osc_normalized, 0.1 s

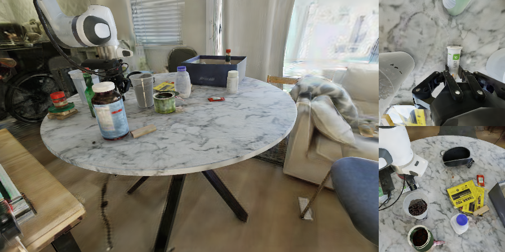R 516 89 18, -1 0 -100, -35 94 0, 29. Camera 82 -643 284, 69 55 -47, 60 -80 -4

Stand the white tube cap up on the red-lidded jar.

[0.000, 0.001, 0.095, -0.003, 0.013, 0.021, 0.70]
